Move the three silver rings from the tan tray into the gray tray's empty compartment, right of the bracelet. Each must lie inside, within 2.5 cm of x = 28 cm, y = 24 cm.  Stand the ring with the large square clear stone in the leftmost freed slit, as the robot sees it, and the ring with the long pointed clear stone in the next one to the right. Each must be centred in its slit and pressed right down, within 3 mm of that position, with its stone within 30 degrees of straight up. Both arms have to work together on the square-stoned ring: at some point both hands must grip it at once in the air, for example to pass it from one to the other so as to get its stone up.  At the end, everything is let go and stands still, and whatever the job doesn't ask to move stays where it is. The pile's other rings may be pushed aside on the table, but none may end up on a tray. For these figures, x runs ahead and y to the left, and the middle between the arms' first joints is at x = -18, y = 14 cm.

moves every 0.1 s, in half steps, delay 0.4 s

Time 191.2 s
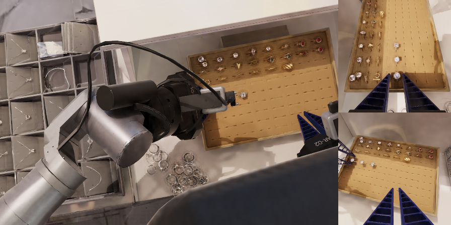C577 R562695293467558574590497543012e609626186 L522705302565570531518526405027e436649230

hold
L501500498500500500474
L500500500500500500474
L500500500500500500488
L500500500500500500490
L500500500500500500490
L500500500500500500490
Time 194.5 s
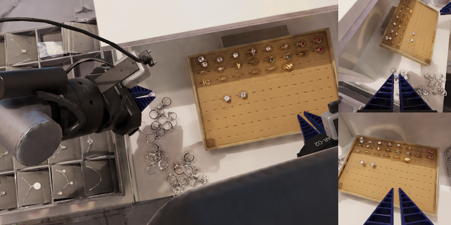C577 R562695293467558574590497543012e609626186 L492686301563570534551496414011e417640221

L452514533482476490490
L442522547478470489490
L449524549478472489490
L469516532485482493490
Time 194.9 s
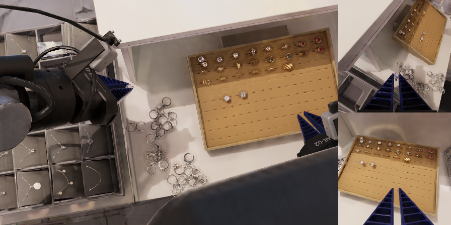C577 R562695293467558574590497543012e609626186 L482686304562570534561484422011e416639221

L468518530487484494490
L461524538484480491490
L460534534485482493490
L473534521493488496490
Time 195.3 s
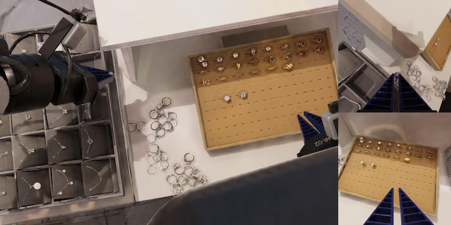C577 R562695293467558574590497543012e609626186 L472690312561571535572469438011e417638225

L482536511497494497490
L485534508
L493520504
L497504503
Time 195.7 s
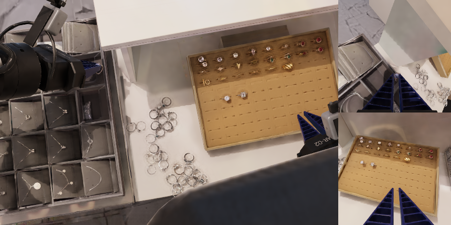C577 R562695293467558574590497543012e609626186 L466696318560572535577461449011e420638230

L501498502500500500514
L501498502500500500510
L501498502500500500508
hold
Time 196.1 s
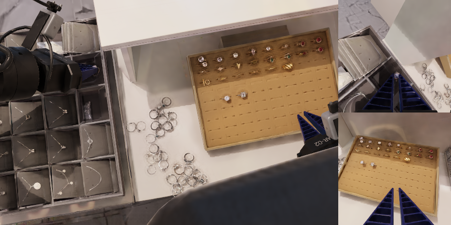C577 R562695293467558574590497543012e609626186 L463701319560572536577459451011e422639232

hold
hold
L496486499
L493472496
